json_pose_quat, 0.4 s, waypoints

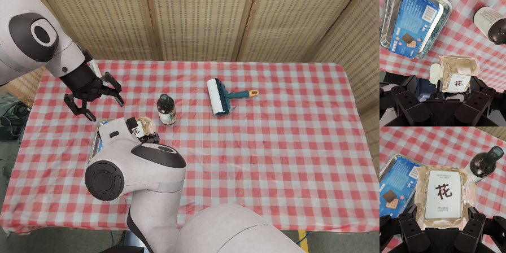R 432 138 200, 48 7 -88, 40 -91 14, 68. L 501 229 263, -37 -38 -85, 50 -85 16, 85. Camera 235 -27 863, 36 2 -93, 5 -100 0
{"right": {"position": [0.432, 0.138, 0.200], "rotation": [0.020, 0.944, 0.215, 0.248], "gripper": 0.068}, "left": {"position": [0.501, 0.229, 0.263], "rotation": [0.147, 0.933, 0.233, -0.233], "gripper": 0.085}}

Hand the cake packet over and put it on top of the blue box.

{"right": {"position": [0.438, 0.172, 0.202], "rotation": [0.013, 0.929, 0.264, 0.259]}, "left": {"position": [0.499, 0.229, 0.264], "rotation": [0.148, 0.933, 0.234, -0.232]}}
